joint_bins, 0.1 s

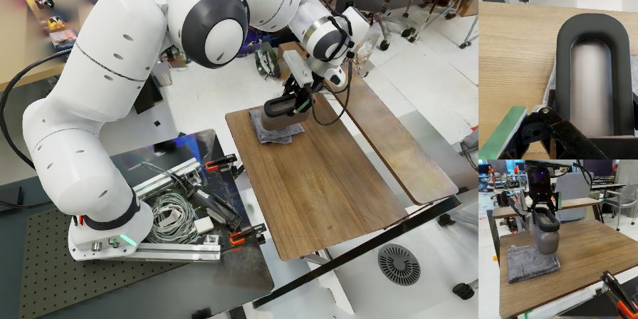R joints 20 45 -2 -81 13 102 10, 569 242 156, -44 8 -90, -3 99 10, 67. Camera 209 -374 833, 17 55 -82, 96 -29 0

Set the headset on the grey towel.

128 130 128 129 128 129 128 79
